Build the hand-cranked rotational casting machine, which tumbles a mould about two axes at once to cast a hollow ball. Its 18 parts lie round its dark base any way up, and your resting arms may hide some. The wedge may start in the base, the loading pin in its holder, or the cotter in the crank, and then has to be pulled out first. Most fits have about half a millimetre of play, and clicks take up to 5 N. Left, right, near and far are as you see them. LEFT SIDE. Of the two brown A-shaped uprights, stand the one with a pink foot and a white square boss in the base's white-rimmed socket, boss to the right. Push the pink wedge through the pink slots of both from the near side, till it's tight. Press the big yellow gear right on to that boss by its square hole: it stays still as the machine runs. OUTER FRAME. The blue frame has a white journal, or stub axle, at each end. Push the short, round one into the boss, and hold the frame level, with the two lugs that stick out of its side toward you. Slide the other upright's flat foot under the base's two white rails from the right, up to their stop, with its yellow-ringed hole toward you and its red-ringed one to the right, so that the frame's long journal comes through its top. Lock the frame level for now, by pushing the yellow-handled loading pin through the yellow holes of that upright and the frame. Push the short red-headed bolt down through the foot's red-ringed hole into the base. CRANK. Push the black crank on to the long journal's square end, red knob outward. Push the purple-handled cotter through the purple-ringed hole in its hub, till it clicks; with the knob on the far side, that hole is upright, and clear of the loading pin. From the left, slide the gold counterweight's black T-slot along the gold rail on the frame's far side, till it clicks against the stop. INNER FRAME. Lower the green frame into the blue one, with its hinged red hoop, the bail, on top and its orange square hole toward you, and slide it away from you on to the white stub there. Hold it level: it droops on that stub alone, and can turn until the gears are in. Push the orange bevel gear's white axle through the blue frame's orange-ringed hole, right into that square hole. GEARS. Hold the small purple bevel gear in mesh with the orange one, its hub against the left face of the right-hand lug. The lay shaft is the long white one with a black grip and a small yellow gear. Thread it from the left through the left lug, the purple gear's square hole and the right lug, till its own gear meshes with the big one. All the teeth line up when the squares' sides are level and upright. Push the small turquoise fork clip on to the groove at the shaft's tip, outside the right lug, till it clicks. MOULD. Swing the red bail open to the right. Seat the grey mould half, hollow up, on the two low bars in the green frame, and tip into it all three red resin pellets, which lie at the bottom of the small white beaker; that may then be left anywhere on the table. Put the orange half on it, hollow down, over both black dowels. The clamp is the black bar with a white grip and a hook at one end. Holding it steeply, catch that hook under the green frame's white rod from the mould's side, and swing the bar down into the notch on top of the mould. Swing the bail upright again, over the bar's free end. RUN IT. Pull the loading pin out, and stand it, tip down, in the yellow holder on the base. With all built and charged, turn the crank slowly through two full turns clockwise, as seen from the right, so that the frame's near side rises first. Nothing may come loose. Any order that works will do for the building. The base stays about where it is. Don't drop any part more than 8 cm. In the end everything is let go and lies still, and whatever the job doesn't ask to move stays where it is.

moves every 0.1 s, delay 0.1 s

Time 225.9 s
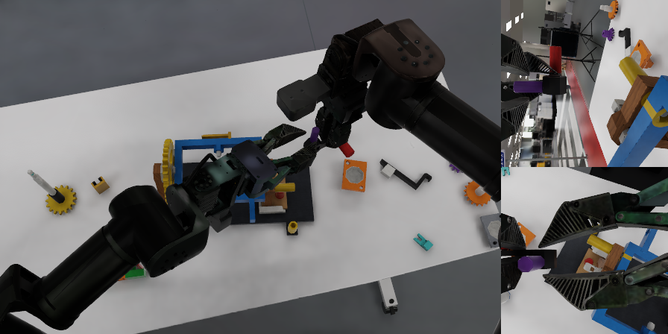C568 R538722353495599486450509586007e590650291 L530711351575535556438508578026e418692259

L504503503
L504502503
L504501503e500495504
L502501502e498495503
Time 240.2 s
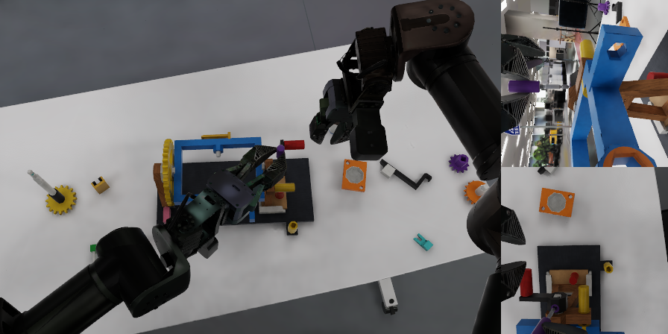C568 R537724354486599495401486497020e580649295 L516719348565530570426504567014e408697247

L500504499
L500506499
L500508499
L500509498
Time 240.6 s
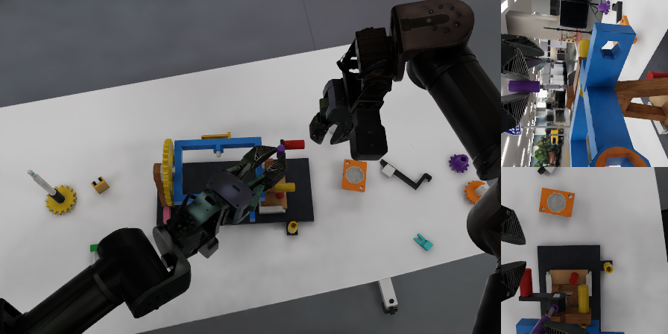C568 R537724354486599495401486497020e580649295 L516720348565530570426504567014e408697247

L498512497498500501490
L497515495497500502490
L496515494496500502490
L495517494497500502490
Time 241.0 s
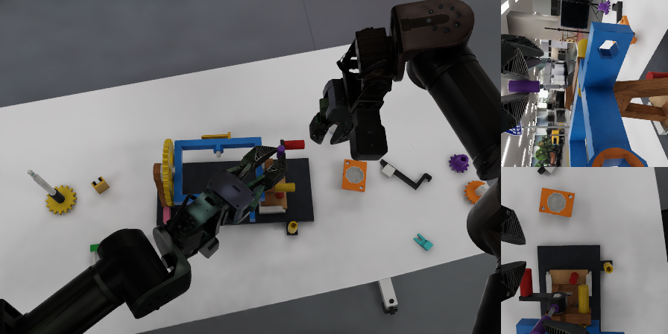C568 R537724354486599495401486497020e580649295 L516721348565530570426504567014e408697247

L496511497
L498512498
L499514499499500500490
L498517498
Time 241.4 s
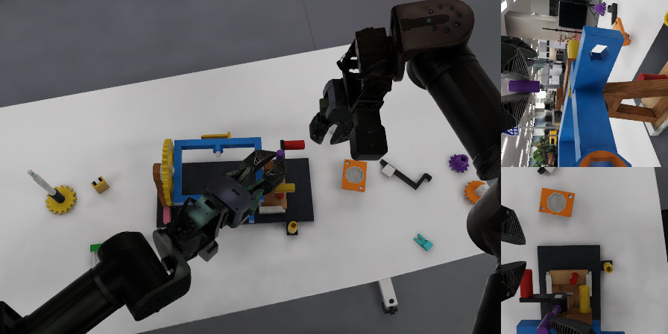C568 R537724354486599495401486497020e580649295 L516723347565530569426505567014e408698246

L498514497
L498512498
L499514498500500500490
L499513498
